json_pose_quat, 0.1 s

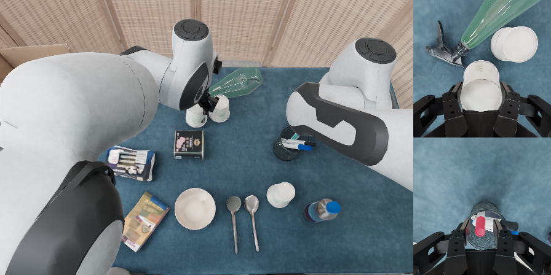R 476 -272 150, 1 0 -100, -82 -57 -1, 34. L 538 51 108, 0 -1 -100, -35 -94 1, 52. Camera 148 10 848, 37 0 -93, 5 -100 1
{"right": {"position": [0.476, -0.272, 0.150], "rotation": [0.001, -0.885, 0.466, -0.005], "gripper": 0.034}, "left": {"position": [0.538, 0.051, 0.108], "rotation": [0.003, 0.984, -0.177, 0.002], "gripper": 0.052}}

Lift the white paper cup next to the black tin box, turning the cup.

{"right": {"position": [0.476, -0.271, 0.150]}, "left": {"position": [0.537, 0.051, 0.131], "rotation": [0.006, 0.984, -0.177, 0.002]}}
